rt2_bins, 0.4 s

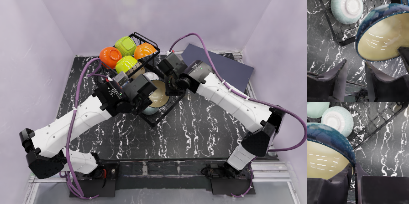R 284 -32 241, 55 16 -82, 11 -99 -12, 5. L 219 76 256, 61 -5 -79, 47 -77 42, 29. Camera -126 25 850, 51 2 -86, 0 -100 -2

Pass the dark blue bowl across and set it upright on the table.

0 128 128 128 128 128 128 255 132 128 124 130 128 129 171
